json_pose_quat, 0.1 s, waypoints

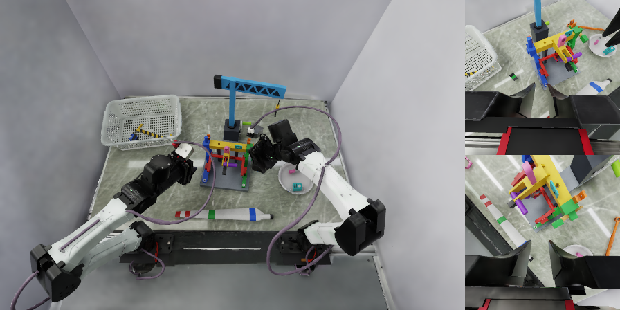R 260 -115 188, 33 55 -77, 77 -63 -12, 40. L 239 131 203, 76 -50 -42, -55 -84 0, 29. Camera -150 -2 952, 50 -2 -86, 0 -100 2
{"right": {"position": [0.260, -0.115, 0.188], "rotation": [0.194, -0.859, -0.384, -0.277], "gripper": 0.040}, "left": {"position": [0.239, 0.131, 0.203], "rotation": [0.155, 0.807, -0.239, 0.518], "gripper": 0.029}}

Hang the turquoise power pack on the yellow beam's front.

{"right": {"position": [0.264, -0.163, 0.170], "rotation": [0.112, -0.884, -0.285, -0.353], "gripper": 0.044}, "left": {"position": [0.237, 0.134, 0.202], "rotation": [0.169, 0.800, -0.259, 0.515], "gripper": 0.030}}
